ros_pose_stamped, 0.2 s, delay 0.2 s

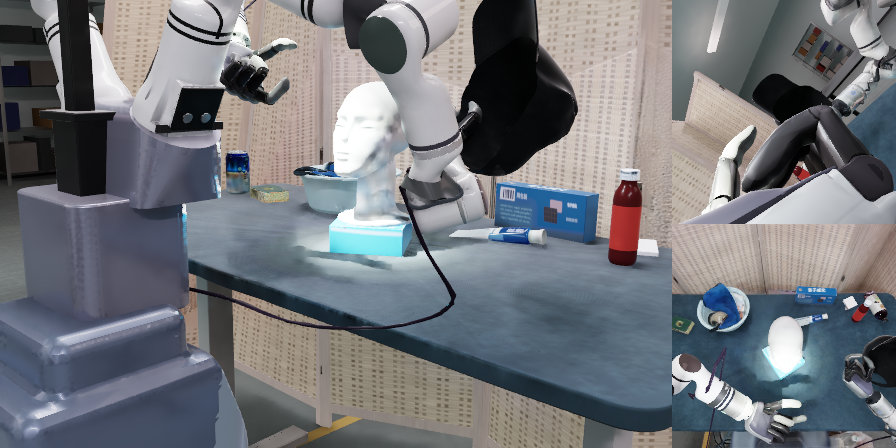R 404 -316 284, 86 -29 42, 39 91 -17, 1, tips -5 98 107, -18 107 143, -24 77 90, -37 79 78, -57 77 76. L 226 -79 345, 29 -94 15, -48 -28 -83, 59, tips 7 87 131, 21 135 150, 24 78 82, 34 88 69, 51 86 60. Camera -539 -940 333, 70 68 -21, 70 -71 0
right_pose: {position: {x: 0.4041, y: -0.3164, z: 0.2837}, orientation: {x: 0.037, y: 0.537, z: -0.213, w: 0.816}}
right_gripper: {position: 0.0005}
right_thumb: {thumb_x: -0.0051, thumb_y: 0.0982, thumb_z: 0.1075}
right_index: {index_x: -0.0183, index_y: 0.1069, index_z: 0.1427}
right_middle: {middle_x: -0.0238, middle_y: 0.0770, middle_z: 0.0900}
right_ring: {ring_x: -0.0365, ring_y: 0.0793, ring_z: 0.0781}
right_little: {little_x: -0.0567, little_y: 0.0768, little_z: 0.0763}
left_pose: {position: {x: 0.2263, y: -0.0789, z: 0.3455}, orientation: {x: 0.277, y: -0.591, z: 0.751, w: 0.104}}
left_gripper: {position: 0.0591}
left_thumb: {thumb_x: 0.0069, thumb_y: 0.0868, thumb_z: 0.1310}
left_index: {index_x: 0.0211, index_y: 0.1348, index_z: 0.1502}
left_middle: {middle_x: 0.0244, middle_y: 0.0779, middle_z: 0.0824}
left_ring: {ring_x: 0.0342, ring_y: 0.0880, ring_z: 0.0694}
left_little: {little_x: 0.0508, little_y: 0.0858, little_z: 0.0601}

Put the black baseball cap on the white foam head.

right_pose: {position: {x: 0.3775, y: -0.2934, z: 0.2833}, orientation: {x: 0.005, y: 0.454, z: -0.234, w: 0.860}}
right_gripper: {position: 0.0000}
right_thumb: {thumb_x: -0.0052, thumb_y: 0.0981, thumb_z: 0.1078}
right_index: {index_x: -0.0184, index_y: 0.1077, index_z: 0.1432}
left_pose: {position: {x: 0.2065, y: -0.1277, z: 0.3727}, orientation: {x: 0.357, y: -0.566, z: 0.727, w: 0.155}}
left_gripper: {position: 0.0556}
left_thumb: {thumb_x: 0.0069, thumb_y: 0.0861, thumb_z: 0.1317}
left_index: {index_x: 0.0211, index_y: 0.1349, index_z: 0.1502}
left_middle: {middle_x: 0.0242, middle_y: 0.0780, middle_z: 0.0821}
